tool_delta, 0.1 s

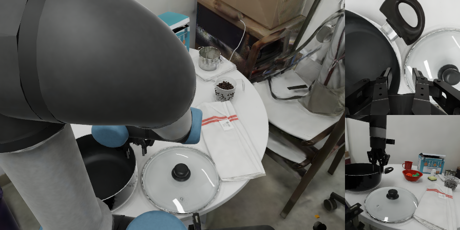R -108 723 542, 0 100 0, 98 0 19, 36. Camera 851, 0 72 69, 100 0 0

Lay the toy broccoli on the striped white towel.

R571535471500500542500
